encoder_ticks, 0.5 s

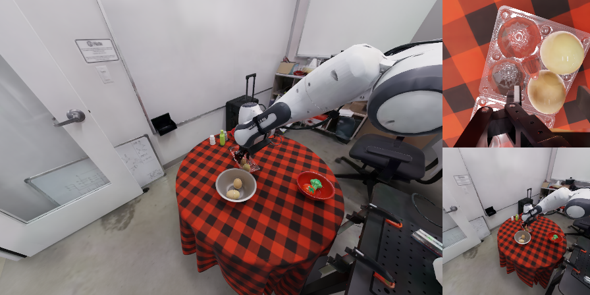R joints 5 63 -12 -77 14 140 -4, 726 -44 61, 3 -1 -100, 11 99 0, 61. Camera 364 440 643, 59 -51 -63, -68 -73 -5
2105,2762,1916,1169,2208,3642,1997,61

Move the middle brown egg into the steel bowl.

2099,2802,1920,1213,2210,3643,2001,61
